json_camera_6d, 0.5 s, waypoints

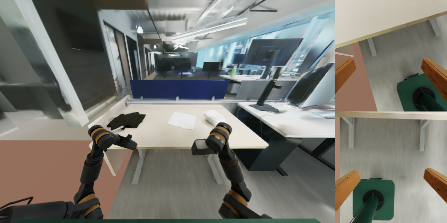R 197 249 549, -2 67 75, 100 -3 6, 72. L -238 225 609, 17 52 83, 95 14 -28, 72. Base. Camera 637, 0 -88 -47
{"right": {"position": [0.197, 0.249, 0.549], "rotation": [-0.060, -0.745, 0.664, 0.998, -0.030, 0.057], "gripper": 0.072}, "left": {"position": [-0.238, 0.225, 0.609], "rotation": [0.260, -0.842, 0.473, 0.950, 0.136, -0.281], "gripper": 0.072}, "base": [0.000, 0.000, 0.000]}

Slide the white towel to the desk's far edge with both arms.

{"right": {"position": [0.103, 0.280, 0.529], "rotation": [0.276, -0.695, 0.663, 0.958, 0.145, -0.247], "gripper": 0.072}, "left": {"position": [-0.169, 0.239, 0.625], "rotation": [0.457, -0.613, 0.645, 0.883, 0.224, -0.412], "gripper": 0.072}, "base": [0.000, 0.000, 0.000]}
